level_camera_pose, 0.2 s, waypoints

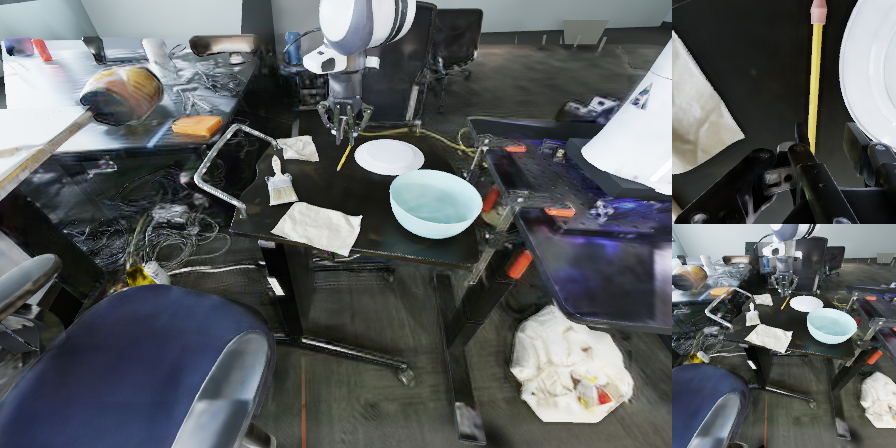R 19 326 658, 0 100 1, 96 0 -28, 32. Camera 386, -1 69 72, 100 1 0
R505582415500600501596500472032

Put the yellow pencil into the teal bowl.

R504587415500600501596500472032
